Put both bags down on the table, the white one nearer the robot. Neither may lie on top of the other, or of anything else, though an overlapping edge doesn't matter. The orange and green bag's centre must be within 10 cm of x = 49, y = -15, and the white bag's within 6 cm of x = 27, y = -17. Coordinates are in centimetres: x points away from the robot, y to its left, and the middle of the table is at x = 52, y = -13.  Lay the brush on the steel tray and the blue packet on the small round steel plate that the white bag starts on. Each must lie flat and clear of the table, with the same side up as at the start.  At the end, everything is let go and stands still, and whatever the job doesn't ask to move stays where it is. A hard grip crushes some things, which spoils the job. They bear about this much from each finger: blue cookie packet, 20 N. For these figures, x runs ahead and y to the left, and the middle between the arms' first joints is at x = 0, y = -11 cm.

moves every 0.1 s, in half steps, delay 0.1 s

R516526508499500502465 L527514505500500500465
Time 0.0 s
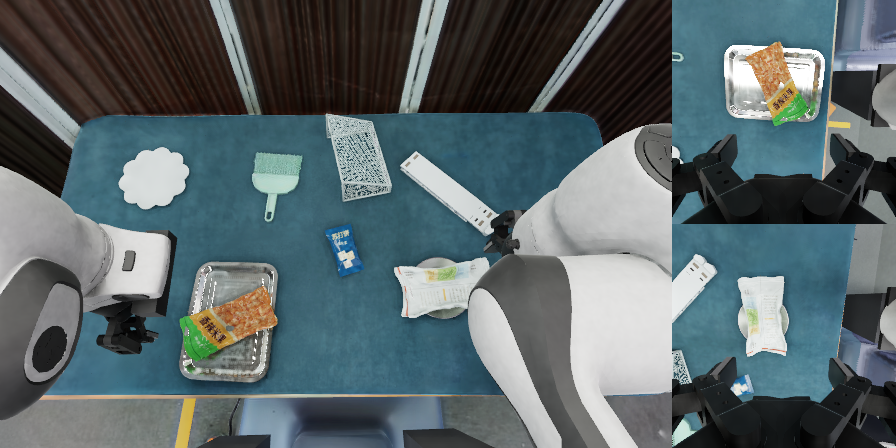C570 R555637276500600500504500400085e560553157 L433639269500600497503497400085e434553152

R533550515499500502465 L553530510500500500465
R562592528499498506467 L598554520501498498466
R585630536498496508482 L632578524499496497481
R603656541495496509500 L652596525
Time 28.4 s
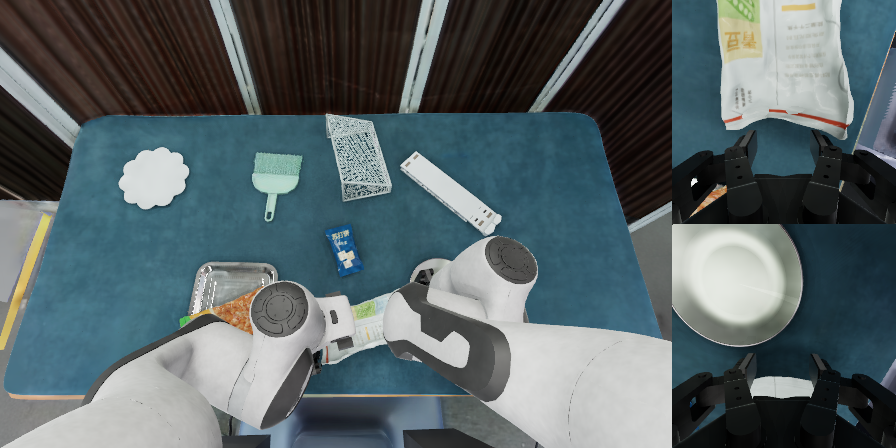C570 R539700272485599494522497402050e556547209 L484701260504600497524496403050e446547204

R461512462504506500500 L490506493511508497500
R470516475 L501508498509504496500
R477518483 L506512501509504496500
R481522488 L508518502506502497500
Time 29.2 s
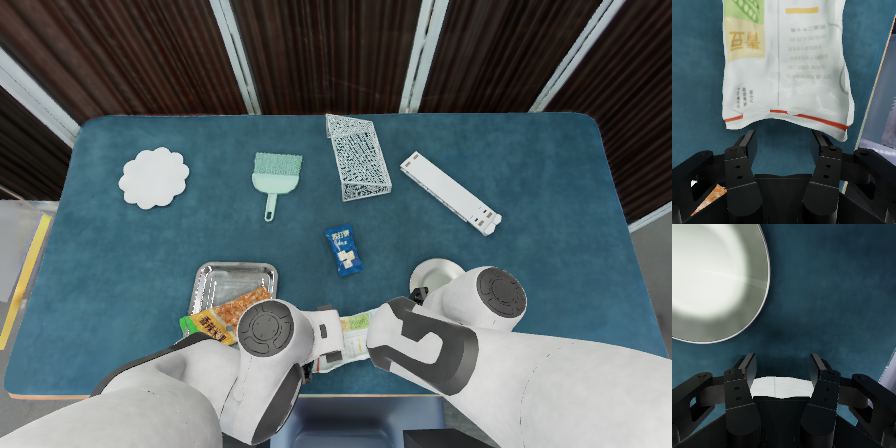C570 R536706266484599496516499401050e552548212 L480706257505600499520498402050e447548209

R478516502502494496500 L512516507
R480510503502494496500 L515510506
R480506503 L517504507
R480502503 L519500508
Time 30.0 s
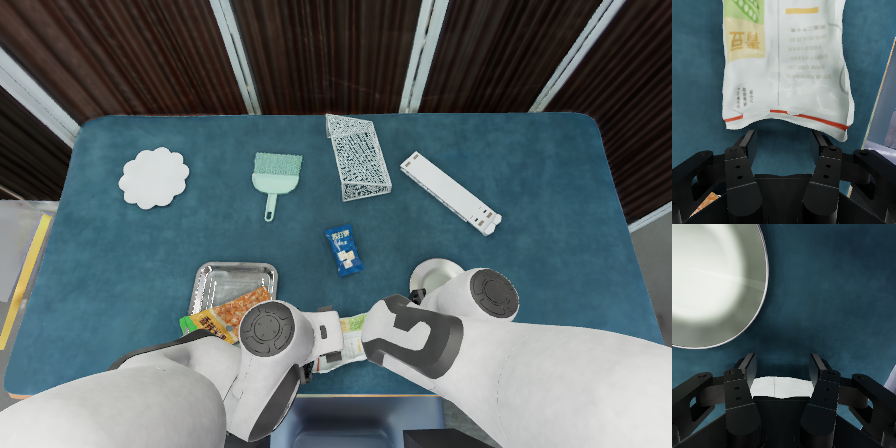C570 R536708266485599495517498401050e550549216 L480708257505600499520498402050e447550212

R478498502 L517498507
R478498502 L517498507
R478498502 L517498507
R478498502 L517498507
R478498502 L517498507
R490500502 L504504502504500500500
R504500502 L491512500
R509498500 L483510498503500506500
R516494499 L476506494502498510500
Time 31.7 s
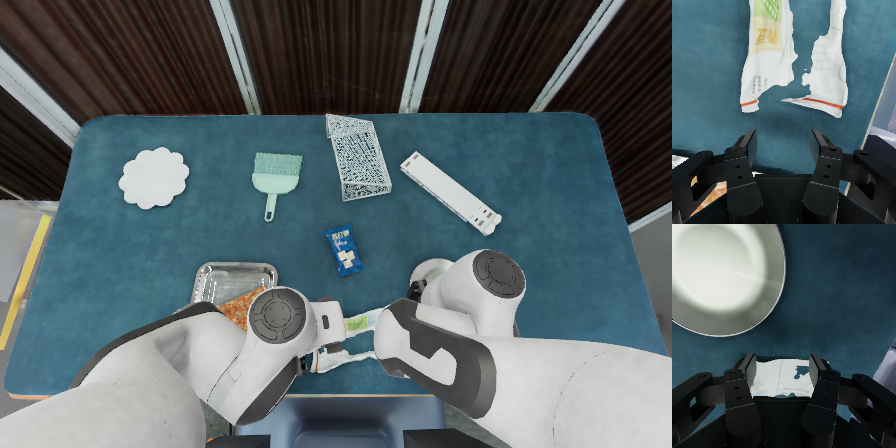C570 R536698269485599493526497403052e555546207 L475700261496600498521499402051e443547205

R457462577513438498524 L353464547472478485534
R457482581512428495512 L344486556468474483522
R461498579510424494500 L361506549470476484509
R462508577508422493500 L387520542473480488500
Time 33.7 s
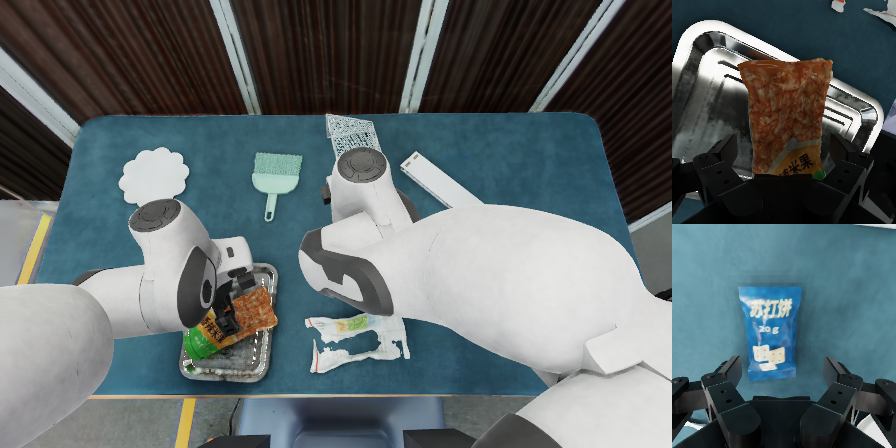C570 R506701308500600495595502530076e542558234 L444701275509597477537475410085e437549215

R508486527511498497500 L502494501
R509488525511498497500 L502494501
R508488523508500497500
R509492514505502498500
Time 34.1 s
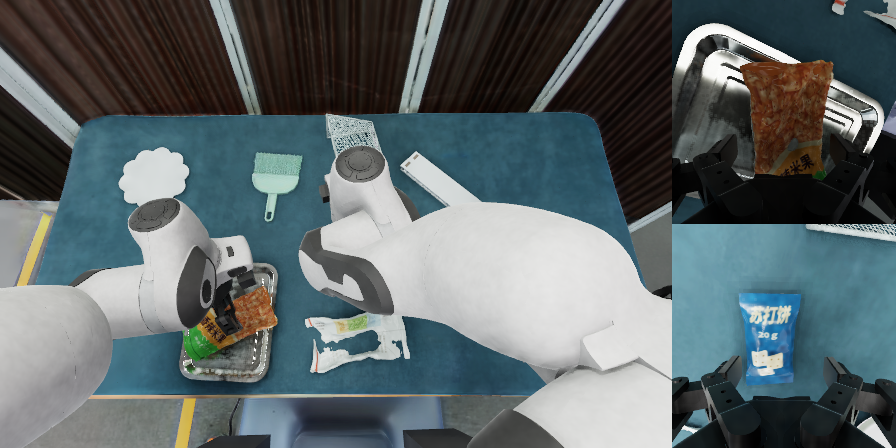C570 R506700311500600497595500532076e542558234 L444700276509597477536476410085e437549214

R506494505
R502496501
R499498497
R498498495
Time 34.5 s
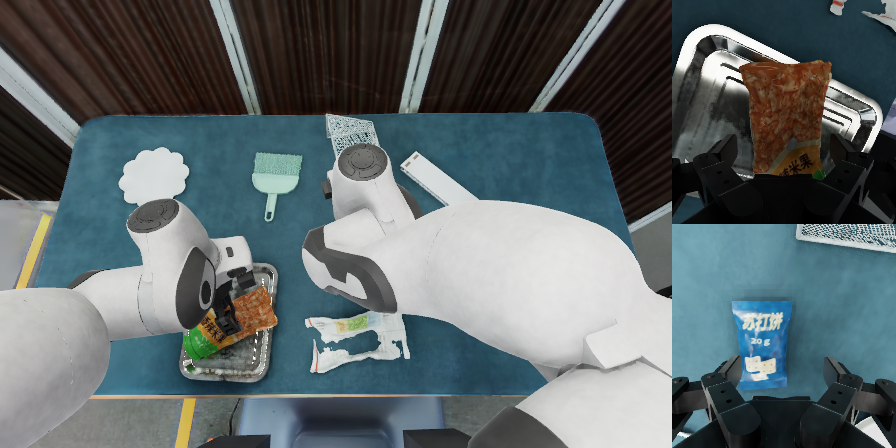C570 R507699312501600499595499531076e543558234 L444700275509597478536476410085e437549214

R498498495
R500498496
R502498496
R502498496
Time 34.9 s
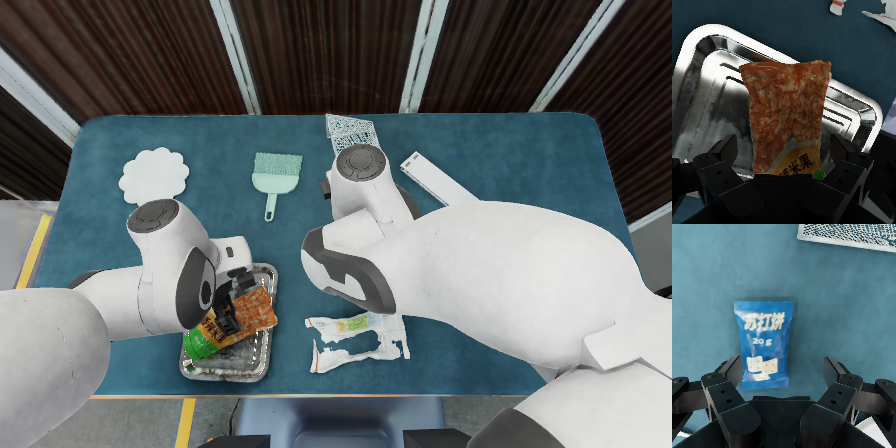C570 R506699312501600499595499531076e542558234 L444700275509597478536476410085e437549214

R502498496
R502498496
R502500496
R503500495
R503500495
R502500496
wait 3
R490506497 L495508493500504500500
R480512494500498500500 L488516485500506500500
R476522494 L486526484500506500500
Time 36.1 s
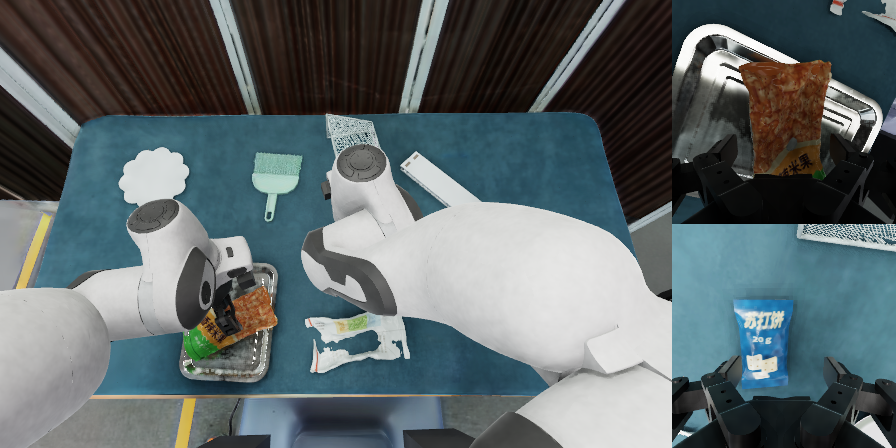C570 R507699312501600499595499531076e542558234 L444700275509597478536476410085e437549214

R475530496 L484532483500506500500
R479542500 L486538488
R484552505 L489542492
R488556510 L491540495
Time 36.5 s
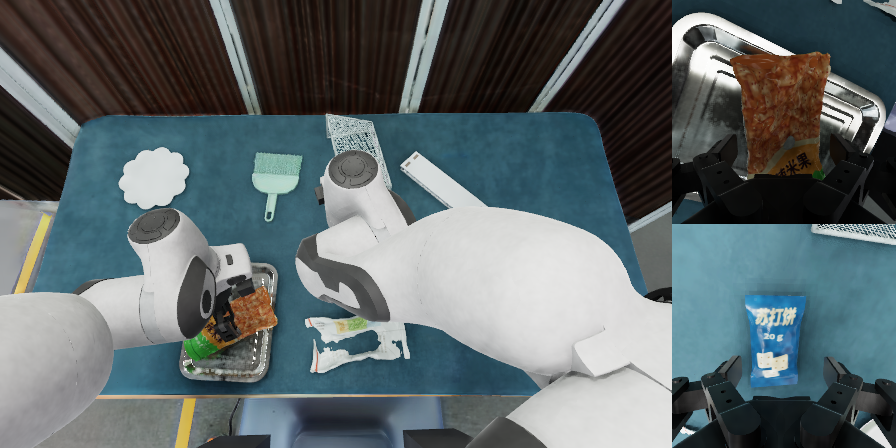C570 R504701310501600499595499532076e541559234 L443703273508597478536477409085e437549215

R490556511 L496538495
R492546511 L499532493
R491538513 L503526490
R492530516 L502520488
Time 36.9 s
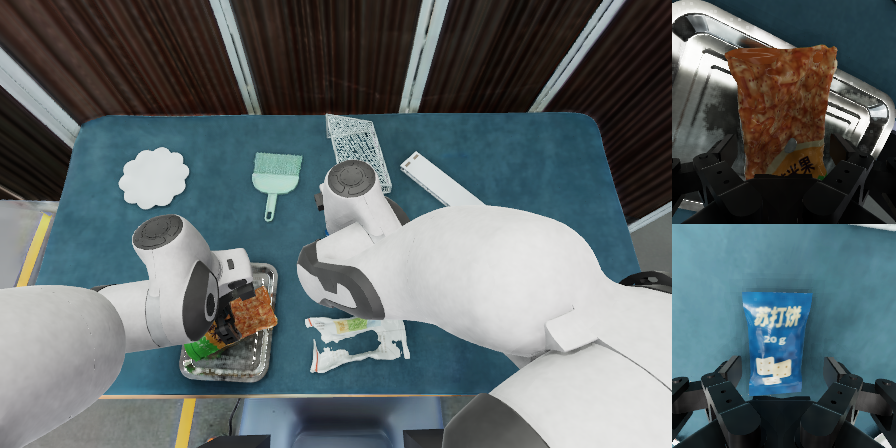C570 R504706309501600499595499532076e540561237 L443706272508597478536477410085e438550218

R491524518 L503516486
R491522518 L503518486511504501500
R491520518 L502520488520504506500
R491520518 L503522486526504507500
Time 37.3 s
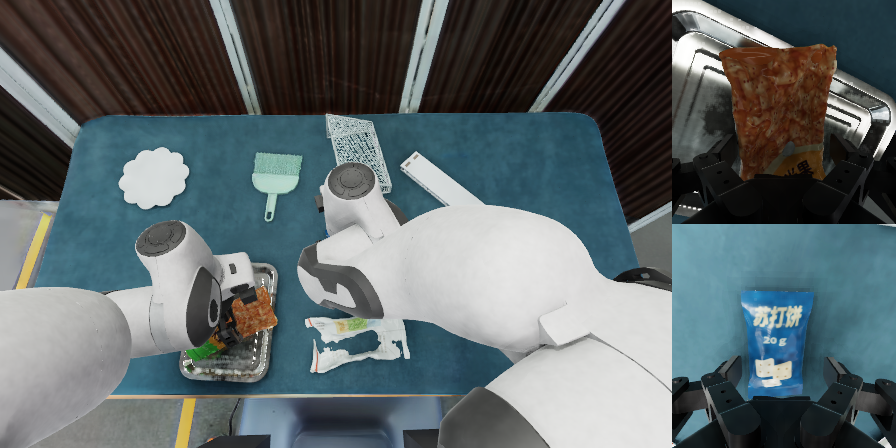C570 R504707309501600499595499532076e540561238 L443708271506598482535481408085e439551218

R491520518 L504520484528502510500
R491520518 L506516485527500509500
R492518516 L507512488523500508500
R493514514 L507508490513502505500
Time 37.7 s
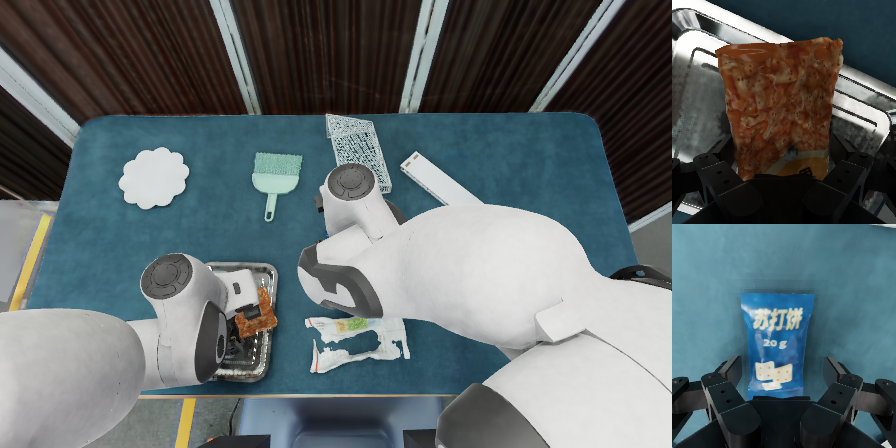C570 R503708309501600499595499532076e539562238 L443710270502600496536495407085e440551218

R494508511 L504506493505502503500
R497502505 L504504497
R499496502 L503504499
R501494498
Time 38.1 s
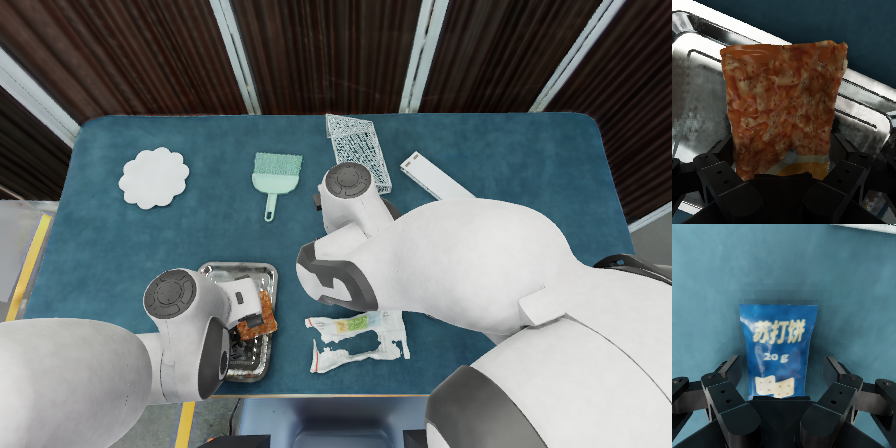C570 R502710311501600499595499532076e538564241 L443711270501600500535500406085e441551218

R502494496
R502494496
R503494495 L498504499
R503494495 L496504500
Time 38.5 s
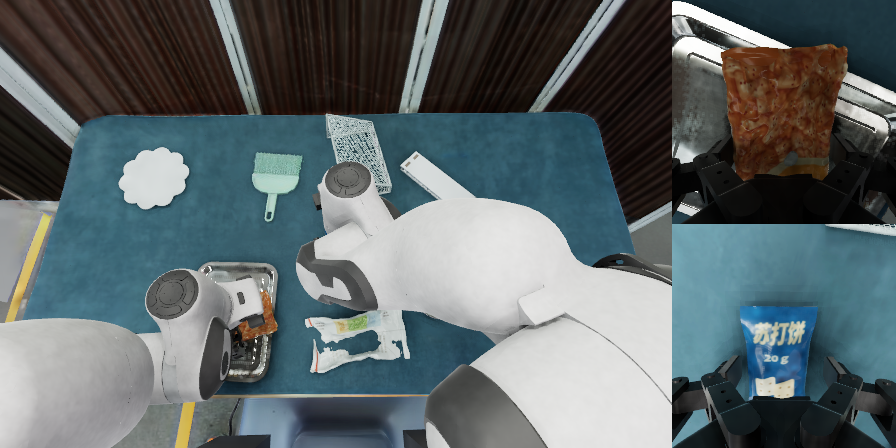C570 R502710311501600500595499532076e538564241 L444711270500600500535500406085e441551218

R503494495 L496504500
R503494495 L496504498
R503494495
R503494495
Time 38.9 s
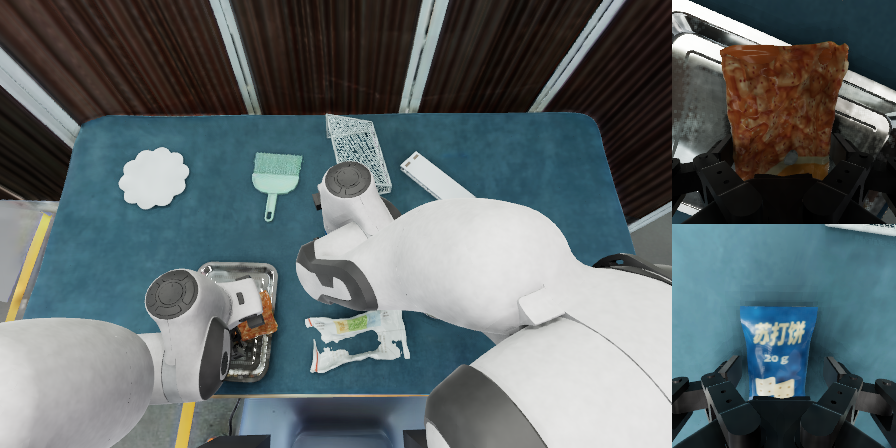C570 R502710312501600500595499532076e538564241 L443711269500600500535500406085e441551218

R503496495
R503498495
R504498493
R504500493
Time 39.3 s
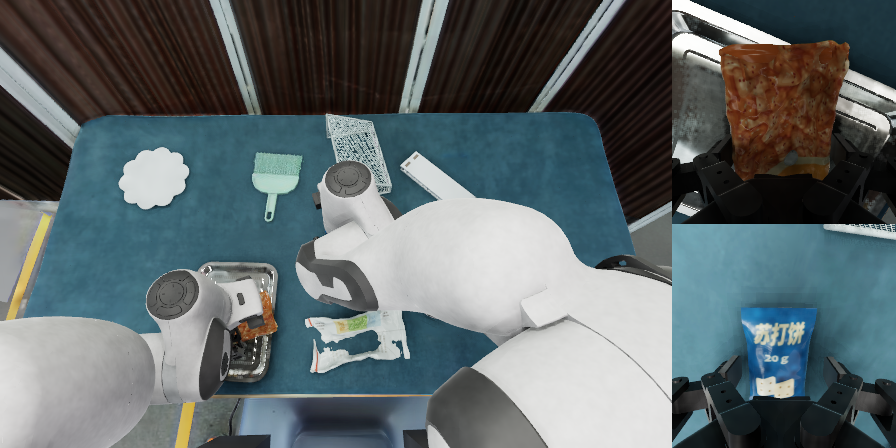C570 R502709312501600500595499532076e538564240 L443711269500600500535500406085e441551219

R503500495
hold
hold
hold
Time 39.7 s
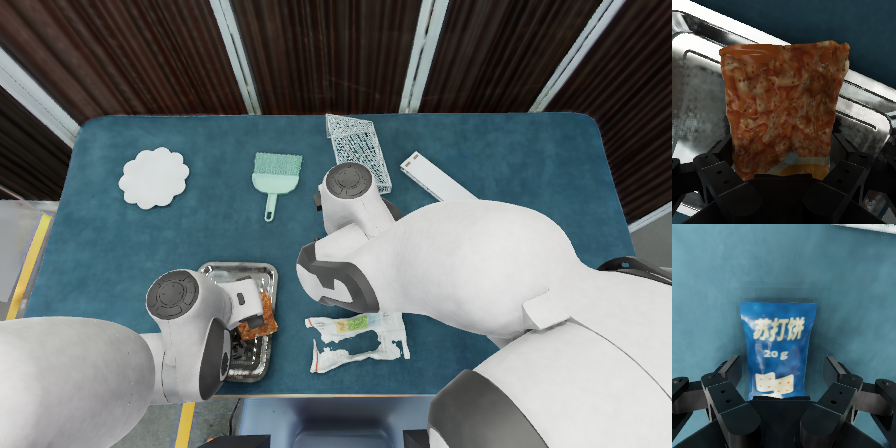C570 R503709311501600500595499532076e539563240 L443711269500600500535500406085e441551219

hold
R499502502
R499504502
R499504502500500500478 L501500503500500500460
R499504502500500500478 L501500503500500500460
R499504502500500500480 L499500502500500500460
R499504502500500500495 L500500500500500500460
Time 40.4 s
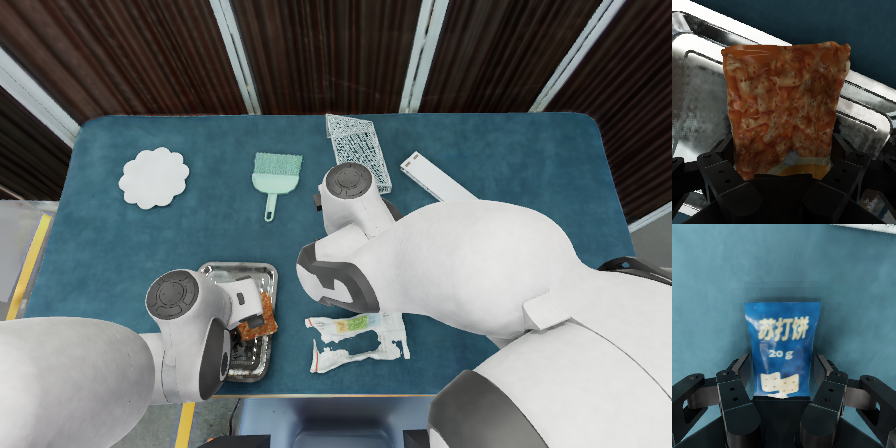C570 R503709311501600500595499532054e539563240 L443711269500600500535500406081e441551219

R500506500 L500500500500500500460
R500506500 L500500500500500500460
R500506500
R500506500
R500506500
R499504502
R499504502
R499482502 L500488500
R499462502 L500474500
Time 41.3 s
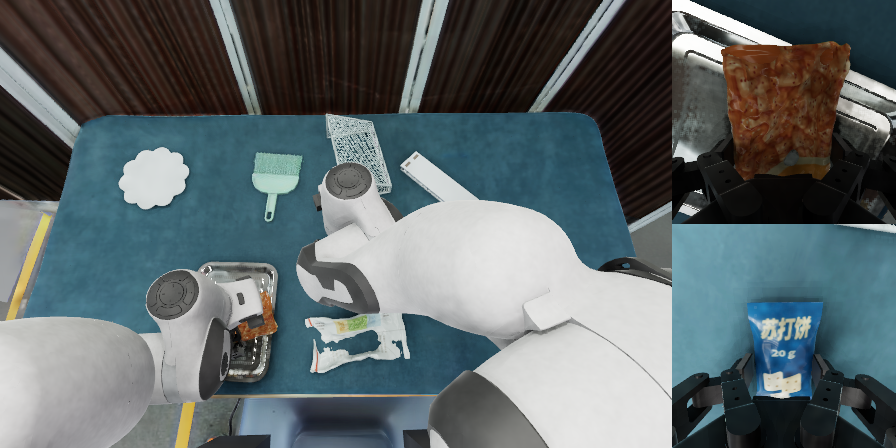C570 R503709311501600500595499532054e539563240 L443711269500600500535500406081e441551218

R499440502 L500454500
R499422502 L505436498
R499430502 L511426497
R500446500 L514424496
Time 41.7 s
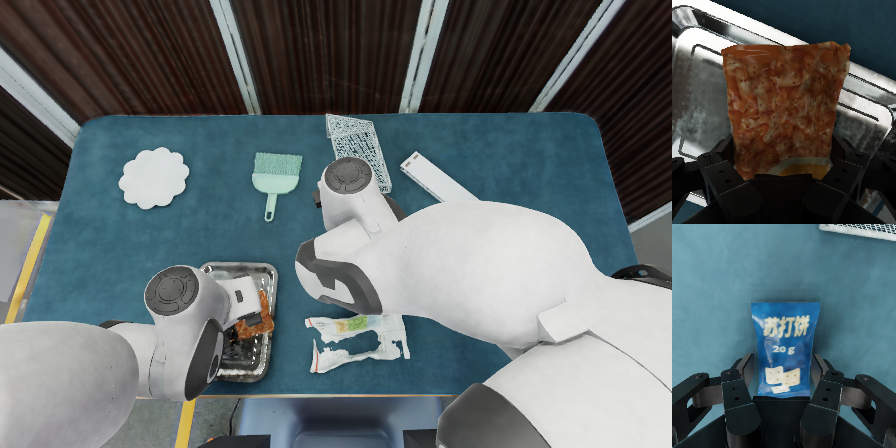C570 R503705311502600500595499532054e540561238 L442709270498600499534500406081e439550215

R499468497 L513440493
R499484493 L510458489
R499490493 L507474483
R499490493 L505484482
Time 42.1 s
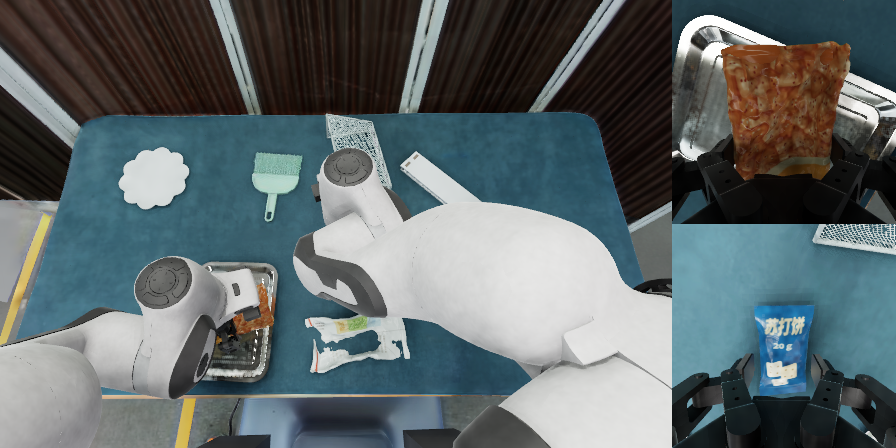C570 R503700312502600500595498532054e541559235 L443702272499600500535501406081e435547207

R498488495 L504486484
R500488496 L505484487
R500490496 L505484491
R500492496 L504486493
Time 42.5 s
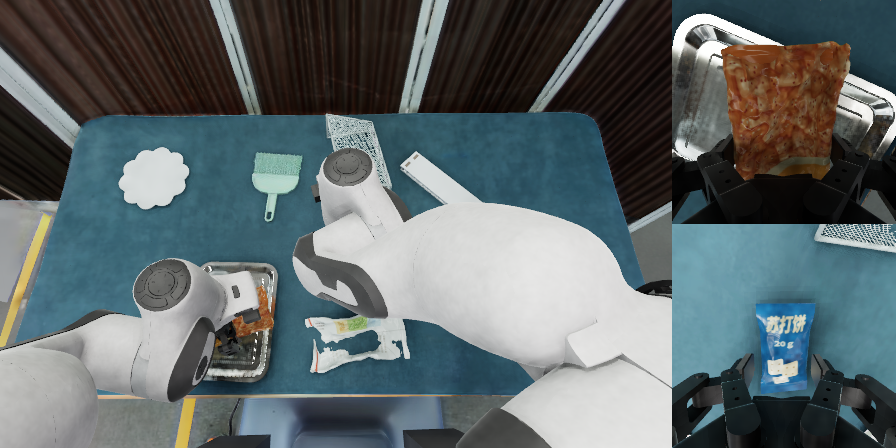C570 R503700311502600500595499532054e541559235 L443701270499600500535500406080e435547205

R499496497 L502490496
L501496498
L498500499
hold
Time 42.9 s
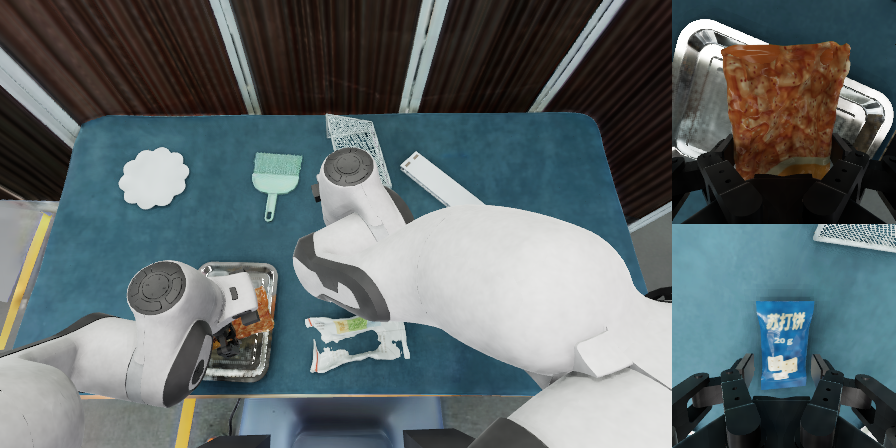C570 R503699311502600500595499532054e541558234 L443699269500600500535500406080e433546202

L497504501
L499504502
L499504502
L499504502
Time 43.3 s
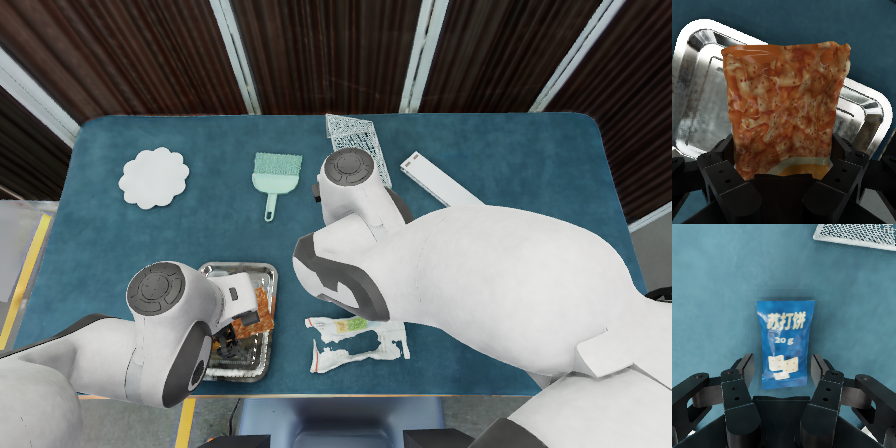C570 R503699311501600500595499531054e541558234 L443699269500600500535500406080e433546202

L498504504
L499504502
L498504504
L499504502
L499504502
L498504504
L498504504
L498504504
L498502504
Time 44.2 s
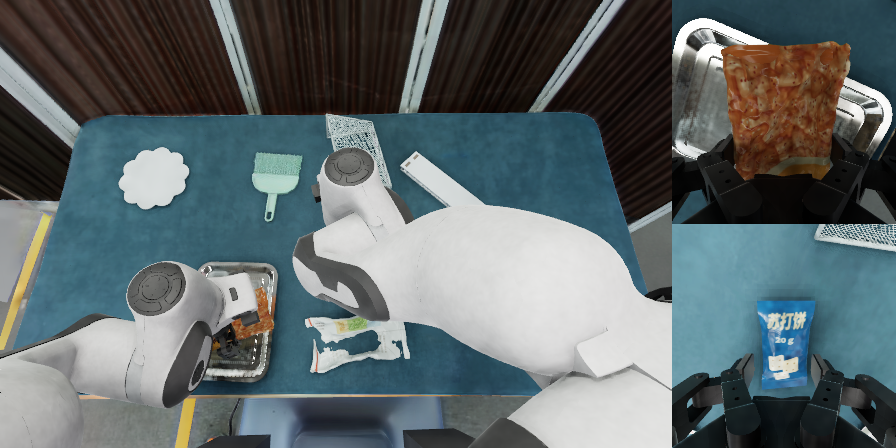C570 R503699311501600500595499532054e541558234 L443700269500600500535500406080e433546202

L500502504
L499500506
L500500504
L500500504
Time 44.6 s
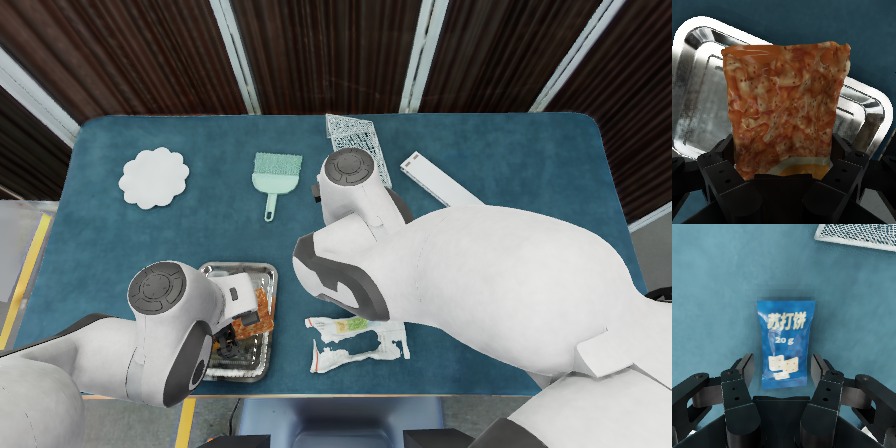C570 R503699311501600500595499532054e541558234 L443700269500600500535500406080e433546203

hold
hold
hold
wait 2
R502506505500500500520
